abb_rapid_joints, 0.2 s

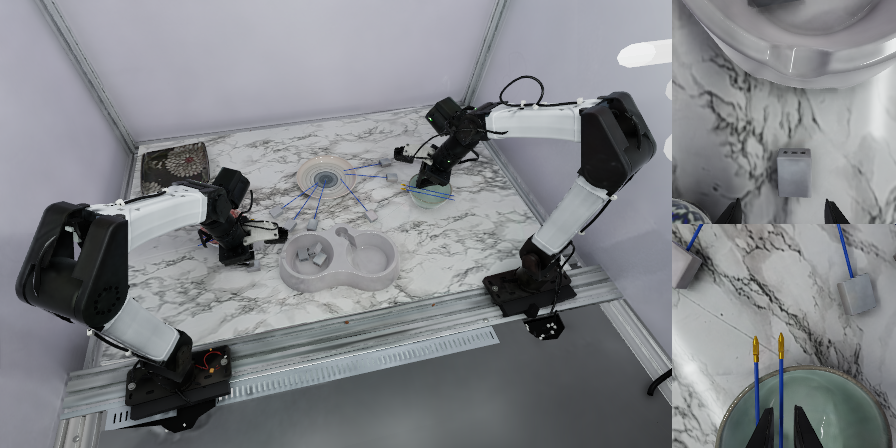R joints 22 91 60 -40 -12 -34, 306 -243 86, 22 30 -93, 84 -54 3, 12. L joints -33 87 51 -45 8 62, 221 227 55, 7 -20 -98, -99 9 -9, 47. Camera -263 151 768, 58 -16 -80, -27 -96 0
T_ROB_R: MoveAbsJ [21.6,91.1,59.6,-40.1,-11.9,-34.4], vmax, fine, tool0;
T_ROB_R: g_MoveTo 11.8;
T_ROB_L: MoveAbsJ [-33.0,87.0,50.8,-44.5,7.8,62.0], vmax, fine, tool0;
T_ROB_L: g_MoveTo 46.8;

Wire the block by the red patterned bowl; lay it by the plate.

T_ROB_R: MoveAbsJ [21.6,93.2,60.0,-40.0,-11.9,-34.4], vmax, fine, tool0;
T_ROB_L: MoveAbsJ [-33.0,90.6,50.6,-44.0,7.7,61.5], vmax, fine, tool0;
T_ROB_L: g_MoveTo 39.5;
